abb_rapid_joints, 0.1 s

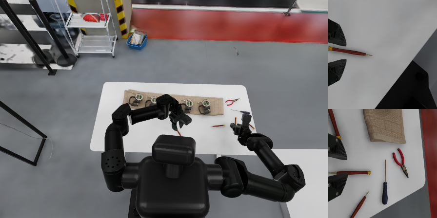R joints 20 -70 1 -107 -83 23 -27, 455 -473 63, 68 -12 -72, -16 -99 1, 27. L joints -72 15 -89 -81 -4 14 -76, 409 -64 71, -19 -17 -97, -65 76 -1, 28. Camera -153 37 1304, 50 0 -86, 2 -100 1
T_ROB_R: MoveAbsJ [19.8,-69.7,0.5,-107.1,-82.8,23.2,-26.6], vmax, fine, tool0;
T_ROB_R: g_MoveTo 26.7;
T_ROB_L: MoveAbsJ [-71.5,14.6,-89.4,-80.6,-4.2,14.1,-76.3], vmax, fine, tool0;
T_ROB_L: g_MoveTo 27.6;

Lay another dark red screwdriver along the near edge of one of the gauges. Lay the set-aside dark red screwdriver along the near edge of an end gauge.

T_ROB_R: MoveAbsJ [20.3,-68.5,-0.1,-106.5,-82.3,22.0,-26.8], vmax, fine, tool0;
T_ROB_R: g_MoveTo 28.0;
T_ROB_L: MoveAbsJ [-71.7,14.4,-89.4,-80.3,-4.3,14.2,-76.5], vmax, fine, tool0;
T_ROB_L: g_MoveTo 28.0;
